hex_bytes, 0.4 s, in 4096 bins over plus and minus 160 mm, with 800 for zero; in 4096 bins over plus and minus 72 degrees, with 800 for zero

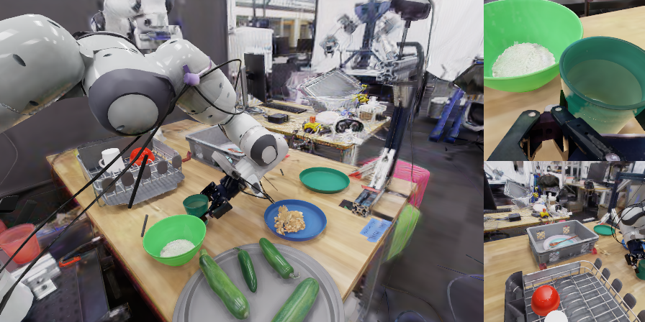R -158 461 612, -79 50 -36, -41 0 91, 65. Camera 502, -2 43 90, 100 5 0

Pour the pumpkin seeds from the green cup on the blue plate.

8426374BE6687F88F0B50
